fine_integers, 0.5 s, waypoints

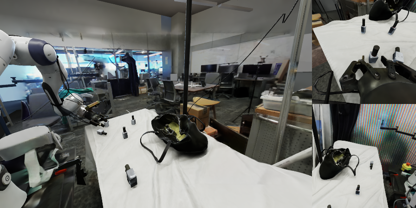R 399 431 25, 66 -49 -58, -60 -80 0, 65. Camera 319 -472 435, 51 81 -30, 84 -54 -4
39925,43111,2502,24310,-8052,12586,6505

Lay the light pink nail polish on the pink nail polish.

39820,43089,2410,24315,-8044,12572,2473
